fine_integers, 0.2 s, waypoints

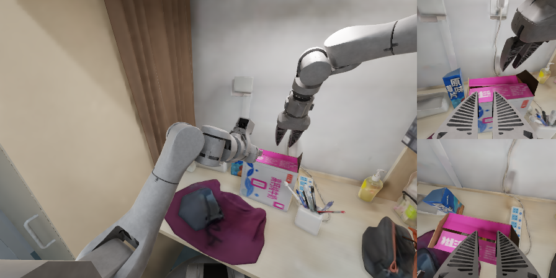R 378 -291 308, 39 -11 -91, -27 -96 0, 38. L 328 -159 298, 70 -53 -48, -60 -80 1, 31. Base. Camera -241 24 647, 89 0 -46, 0 -100 0
37752,-29069,30783,29907,-4084,6362,3831,32829,-15868,29834,23285,-7622,13745,3090,0,0,0

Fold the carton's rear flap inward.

37835,-29055,30970,29991,-4014,6425,3996,32138,-14931,30627,23290,-7555,14063,3955,0,0,-4
